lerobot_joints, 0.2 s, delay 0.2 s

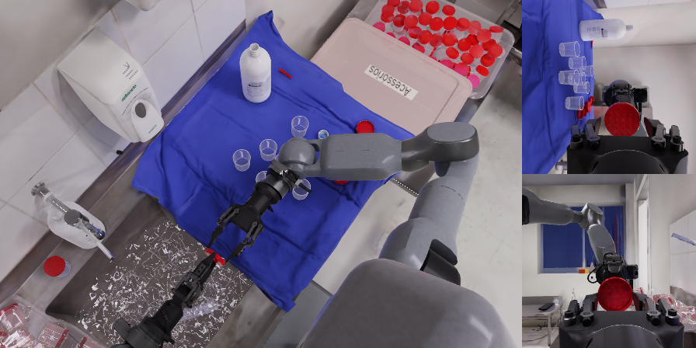R joints -51 22 -9 102 65 22 -63, 334 -64 497, 0 100 9, 100 0 0, 52. L joints -40 -41 112 -111 -148 18 40, 334 -44 499, 1 -100 -9, -1 -9 100, 66. Camera 148 26 1498, 21 -28 -94, -80 -60 0
{"right_j1.pos": -51.0, "right_j2.pos": 22.1, "right_j3.pos": -8.8, "right_j4.pos": 102.5, "right_j5.pos": 65.5, "right_j6.pos": 21.8, "right_j7.pos": -62.9, "right_grip.pos": 58, "left_j1.pos": -39.9, "left_j2.pos": -41.1, "left_j3.pos": 112.2, "left_j4.pos": -111.0, "left_j5.pos": -147.5, "left_j6.pos": 18.1, "left_j7.pos": 40.5, "left_grip.pos": 73}

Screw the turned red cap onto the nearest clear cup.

{"right_j1.pos": -51.0, "right_j2.pos": 22.1, "right_j3.pos": -8.9, "right_j4.pos": 102.4, "right_j5.pos": 65.6, "right_j6.pos": 21.9, "right_j7.pos": -62.8, "right_grip.pos": 12, "left_j1.pos": -39.8, "left_j2.pos": -41.5, "left_j3.pos": 112.1, "left_j4.pos": -110.8, "left_j5.pos": -147.5, "left_j6.pos": 18.2, "left_j7.pos": 40.5, "left_grip.pos": 12}
